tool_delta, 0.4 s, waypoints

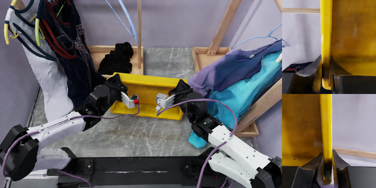R 178 724 495, -35 21 91, 2 -97 23, 13. L -97 724 522, 49 19 85, -1 98 -22, 13. Camera 963, 1 86 52, 100 -1 0

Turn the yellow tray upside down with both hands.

R501511497465502482487 L507495493533497518487
